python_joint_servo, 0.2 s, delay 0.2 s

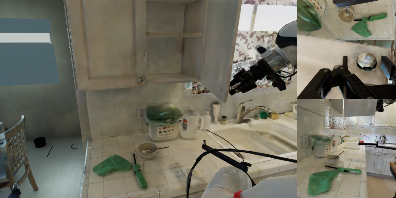R joints 40 -55 -64 -105 -2 95 -93, 383 -282 524, 45 58 -68, -88 39 -26, 59. Camera -268 257 730, 92 -22 -31, -24 -97 0
arm.servo_j([0.693, -0.952, -1.117, -1.837, -0.036, 1.650, -1.619])
arm.gripper.move(0.059)

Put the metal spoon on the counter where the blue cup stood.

arm.servo_j([0.687, -0.945, -1.112, -1.790, -0.036, 1.605, -1.614])
arm.gripper.move(0.058)
